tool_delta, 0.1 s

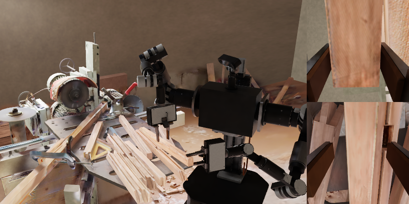R 47 726 1471, 6 99 -10, -89 0 -45, 49. L 157 735 1270, -96 2 -29, 5 99 -9, 38. Base. Head -35 31. Camera 808, 0 34 94, 100 0 0

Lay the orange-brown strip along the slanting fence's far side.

R500499504500500500501 L500500500500500500495 B500500500 E501500
